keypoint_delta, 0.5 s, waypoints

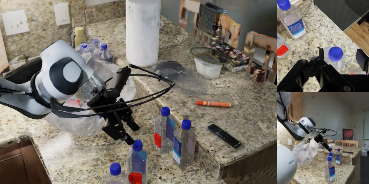R -16 674 770, 63 76 -15, -21 -1 -98, 61. Camera 886, 0 56 83, 100 0 0

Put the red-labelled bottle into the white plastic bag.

R516533499498502498500503506
